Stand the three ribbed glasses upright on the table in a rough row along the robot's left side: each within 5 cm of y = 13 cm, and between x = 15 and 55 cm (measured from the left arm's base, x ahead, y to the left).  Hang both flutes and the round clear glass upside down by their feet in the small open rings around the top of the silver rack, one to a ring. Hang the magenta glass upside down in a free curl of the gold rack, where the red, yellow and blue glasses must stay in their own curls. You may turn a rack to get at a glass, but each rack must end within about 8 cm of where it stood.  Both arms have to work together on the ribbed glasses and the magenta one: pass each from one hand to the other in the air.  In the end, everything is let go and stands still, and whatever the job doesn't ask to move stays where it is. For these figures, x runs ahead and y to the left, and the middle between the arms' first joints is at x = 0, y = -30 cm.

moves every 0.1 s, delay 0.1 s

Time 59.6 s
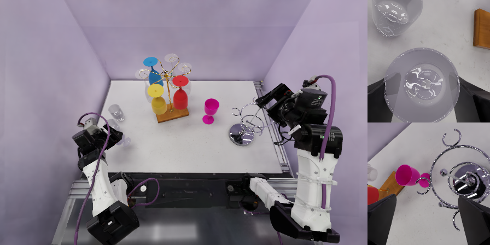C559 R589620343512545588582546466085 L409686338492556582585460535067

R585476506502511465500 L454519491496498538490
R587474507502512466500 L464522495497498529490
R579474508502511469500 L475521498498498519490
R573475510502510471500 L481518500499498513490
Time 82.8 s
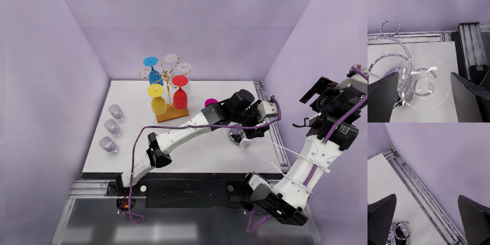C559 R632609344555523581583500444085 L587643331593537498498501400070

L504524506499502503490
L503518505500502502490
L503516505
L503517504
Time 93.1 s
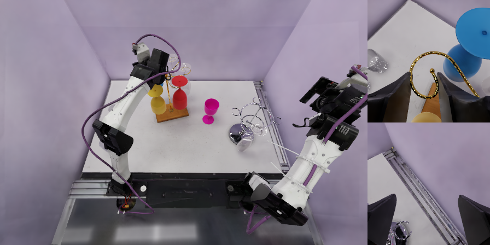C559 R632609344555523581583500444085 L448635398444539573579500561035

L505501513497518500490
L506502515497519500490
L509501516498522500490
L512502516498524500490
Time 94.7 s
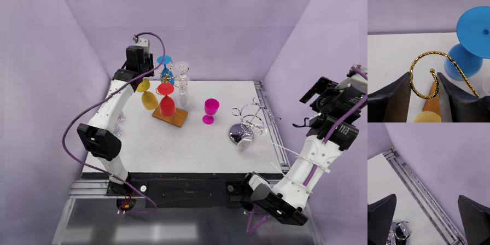C559 R632609344555523581583500444085 L455635414505541591600502494035

L539501512499533498490
L539502508499533498490
L538502505499532498490
L537502502499531499490
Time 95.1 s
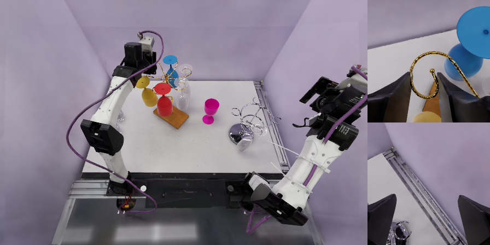C559 R632609344555523581583500444085 L460635418522541589597501475035

L536502500499530499490
L535502499498529499490
L532502497498528499490
L530502496498527499490
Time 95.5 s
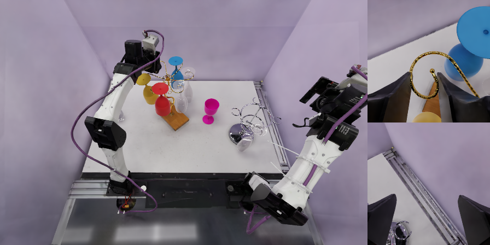C559 R632609344555523581583500444085 L467635421538541583590501457035

L527502493498525498490
L525502493498523498490
L523502492498520498490
L521502492498518498490
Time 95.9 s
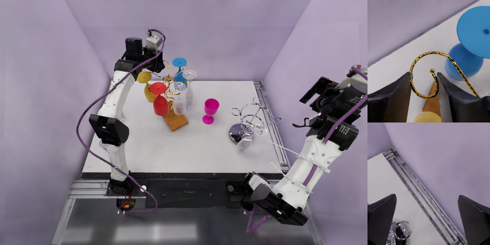C559 R632609344555523581583500444085 L472635422550541576583501445035

L517502492498515498490
L515502492498513498490
L513502492498512498490
L512502493498511498490
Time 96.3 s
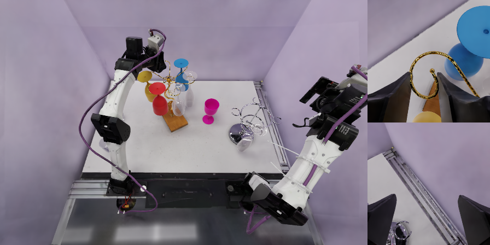C559 R632609344555523581583500444085 L474635421554541573580501440035

L512502493498510498490
L510502494498509498490
L508502494498507498490
L507502495499505498490
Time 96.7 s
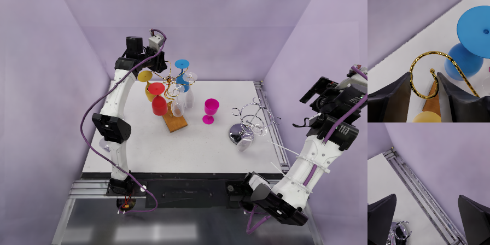C559 R632609344555523581583500444085 L476635421558541570577501436035

L505502496499503498490
L503502497
L502502499
L501502499
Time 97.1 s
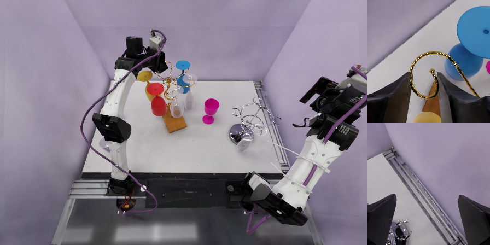C559 R632609344555523581583500444085 L477635420561541568574501432035

L500502499
hold
L500502499
L500502499
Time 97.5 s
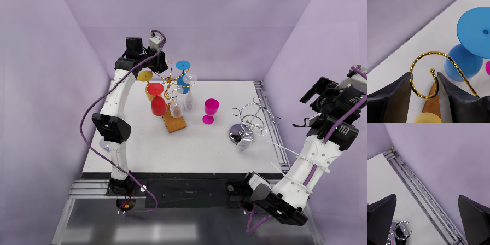C559 R632609344555523581583500444085 L477635420562540567573501432035

L499502499
L498502499
L498502500
L498502499
R491500504500497500500 L498502499498499500524
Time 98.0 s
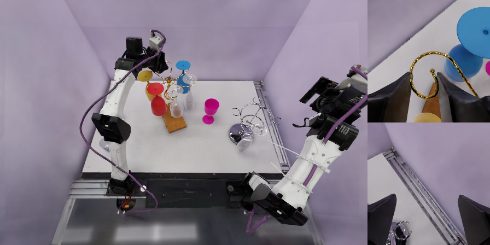C559 R632609344555523581583500444085 L477635420562540568573501432035

R482500508499493500500 L498502499498499500524
R464501515498486500500 L499501500499499501520
R448501520497481501500 L499496504503500502500
R432502524495475501500 L497484503506501502500
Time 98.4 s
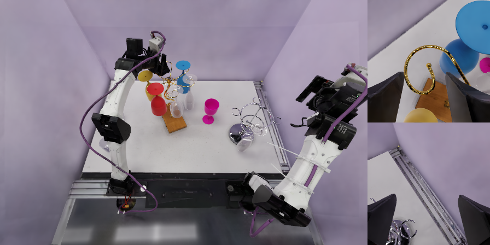C559 R625609349545524586588500453085 L477638418562544565574495433057

R423501525495472501500 L494474502508501502500
R419500525495472501500 L492466496508502502500
R420503527494472501500 L490467490506503502500
R423507528493474501500 L486473475502505503500
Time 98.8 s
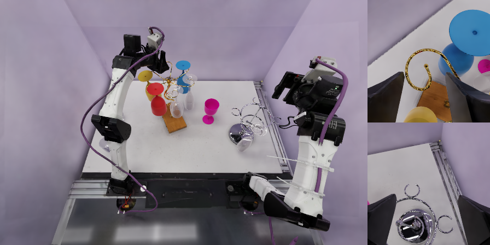C559 R601608357517526595598500483085 L477630416563541567574497433057

R425508528493476501500 L482480463499507504500
R425508527495479500500 L480484444496509506500
R424505526496480501500 L479473425498511506500
R424504527498481501500 L481465411500513505500
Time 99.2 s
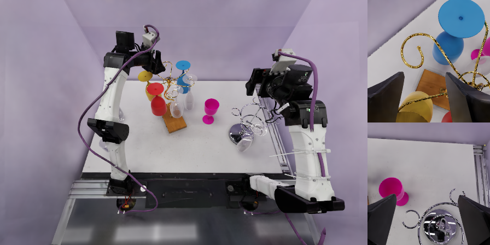C559 R574611366486533593599500514085 L473628407564546561571495430057

R425500529500482501500 L483464407502514504500
R424498530502484501500 L485473409502514504500
R422496530503484501500 L486485412501514504500
R421495530505485502500 L488494421500513504500
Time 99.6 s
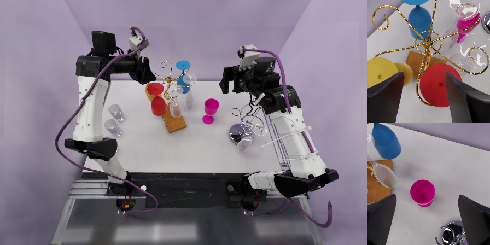C559 R548615374465537586593501537085 L468615378569547555563497423057

R421496530506486502500 L490496427500512503500
R426496527507487502500 L493497443501510502500
R430495525507488502500 L495499456501508501500
R446493520507491502500 L497502476501506501500
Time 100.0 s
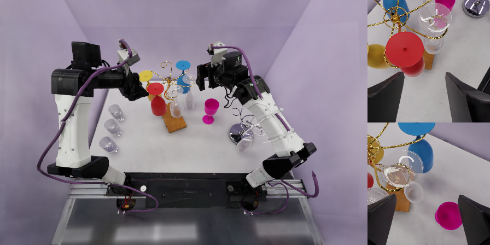C559 R523619382450537579585501553085 L465612356573549548557498418057

R459490516507493502500 L498504491501504501500
R477489509506496502500 L499504500501503501500
R488487504506498502500 L499504503501503501500
R493488501505499501500 L499502503502503501500
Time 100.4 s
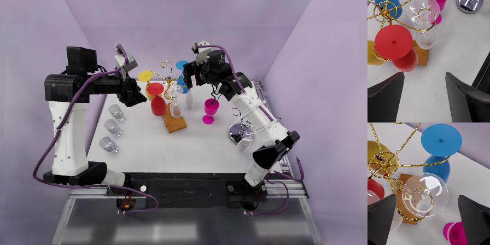C559 R512620387445534576581501558085 L464613351574549546555497416057

R494489500504499501500 L500501503502503501500
R495491500504499500500 L500501503
R496491500504499500500 L500501503
R497492500503499500500 L500501503
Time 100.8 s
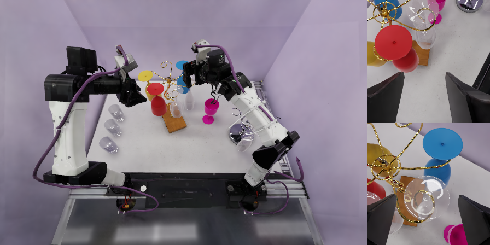C559 R511619387444532577581500559085 L464613351574549546553499415057

R498494501
R500496501
hold
R500505501
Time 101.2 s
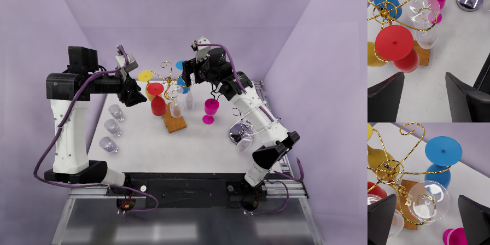C559 R510615387443529577580499559085 L464613352574550545552499415057

R500506501
R500505501
R500504500
R501503500
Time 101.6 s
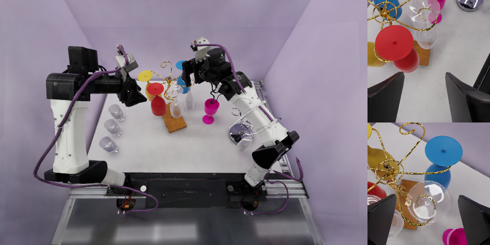C559 R510616387443530577580499559085 L464613352574549545552499415057

R501503500
R501503500
R501502500
R501502500
R501502500
R501502500
R501502500
R500508505498501500500
R499513511497501500500
R498519513496501500500
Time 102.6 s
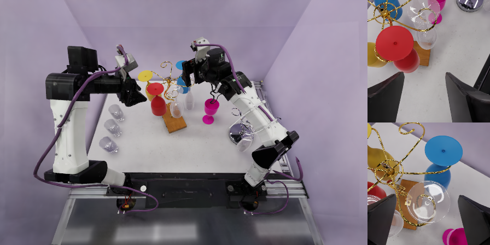C559 R510617387444531577580499559085 L464613352574549545552499415057

R498521513496501501500
R498517508
R500514505
R501507504500500503500
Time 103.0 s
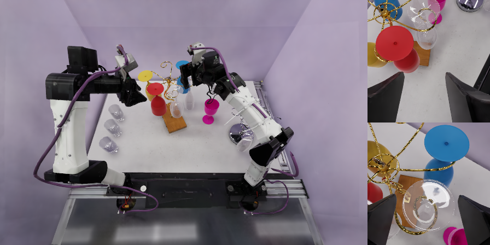C559 R508625390445536575580499559085 L464613352574549545552499415057

R502497502502501504500
R503490501502500504500
R503490501502500504500
R504490500502500504500
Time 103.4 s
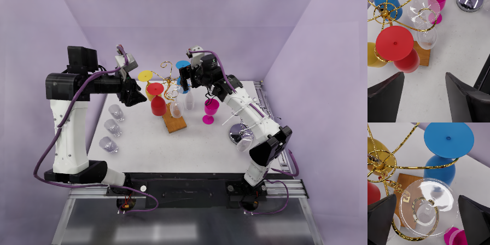C559 R508628390445536575580499559085 L464613352574549545552499415057

R504490500502500504500
R503490499501500504500
R503489498501500503500
R502489497501500503500
